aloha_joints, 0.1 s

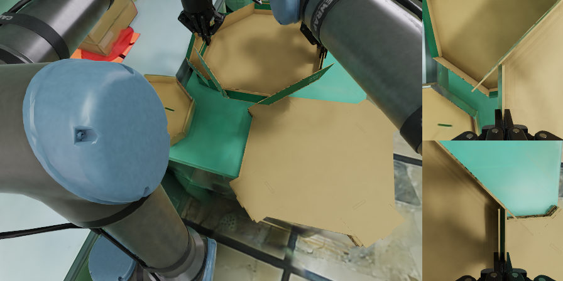R joints -51 -117 -69 -85 91 35, 614 22 232, 0 -1 -100, 6 -100 1, 3. L joints -74 -104 -87 -80 91 12, 595 336 233, 0 0 -100, 6 -100 0, 3. Camera 91 13 751, 35 32 -88, 37 -91 -18
[-1.299, -1.811, -1.525, -1.397, 1.589, 0.209, 0.04, -0.896, -2.048, -1.200, -1.477, 1.594, 0.617, 0.04]

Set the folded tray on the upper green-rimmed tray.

[-1.287, -1.845, -1.499, -1.391, 1.590, 0.237, 0.01, -0.890, -2.080, -1.165, -1.480, 1.594, 0.638, 0.00]
